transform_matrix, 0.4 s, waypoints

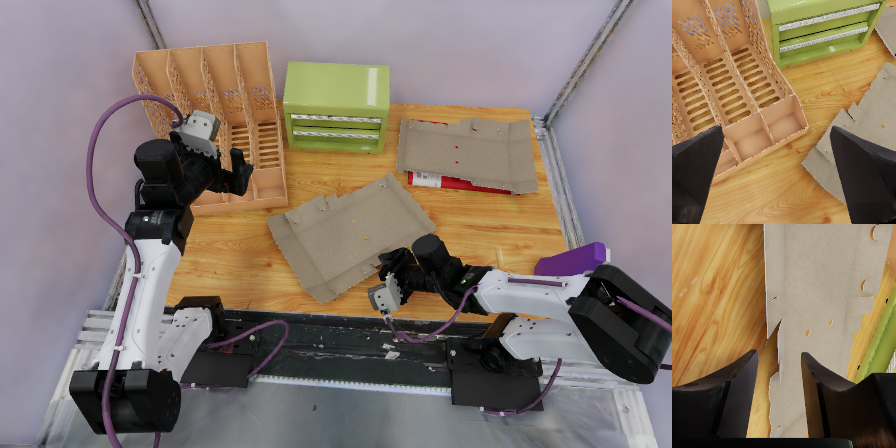R 183 -66 49, 26 73 -63, 56 41 72, 38. L 297 275 272, 92 -28 -26, -29 -96 0, 90. Camera -197 22 895, 50 3 -87, 7 -100 0
right matrix: -0.784 0.563 0.261 0.183 0.541 0.413 0.733 -0.066 0.304 0.716 -0.628 0.049; gripper: 0.038
left matrix: 0.248 -0.288 0.925 0.297 -0.078 -0.958 -0.278 0.275 0.966 -0.003 -0.260 0.272; gripper: 0.090

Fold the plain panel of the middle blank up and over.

right matrix: -0.783 0.563 0.263 0.198 0.542 0.413 0.732 -0.055 0.304 0.716 -0.629 0.031
